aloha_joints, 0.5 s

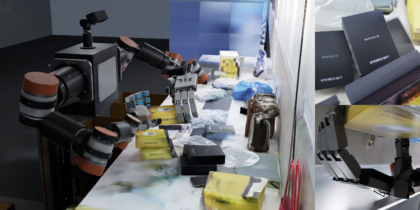R joints 165 -76 -17 99 8 22 142, 318 25 306, 89 44 4, 42 -79 -44, 139, tips -101 -35 149, -163 -199 128, -132 -215 127, -104 -234 124. L joints -148 -69 -42 77 -109 -57 -112, 424 144 295, 17 19 -97, 56 -82 -6, 113, tips -102 40 146, -146 188 137, -109 192 140, -70 192 140. Camera 777 -1697 908, -24 92 -30, 97 25 0
[-2.590, -1.205, -0.730, 1.342, -1.901, -0.988, -1.951, 0.78, -0.102, 0.040, 0.146, -0.146, 0.188, 0.137, -0.109, 0.192, 0.140, -0.070, 0.192, 0.140, 2.875, -1.330, -0.303, 1.733, 0.140, 0.384, 2.470, 0.98, -0.101, -0.035, 0.149, -0.163, -0.199, 0.128, -0.132, -0.215, 0.127, -0.104, -0.234, 0.124]

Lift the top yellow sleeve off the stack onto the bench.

[-2.590, -1.205, -0.730, 1.342, -1.901, -0.988, -1.951, 0.76, -0.102, 0.040, 0.146, -0.146, 0.188, 0.137, -0.109, 0.192, 0.140, -0.070, 0.191, 0.140, 2.889, -1.352, -0.284, 1.727, -0.092, 0.320, 2.651, 0.96, -0.101, -0.035, 0.149, -0.162, -0.199, 0.129, -0.131, -0.214, 0.128, -0.104, -0.234, 0.124]
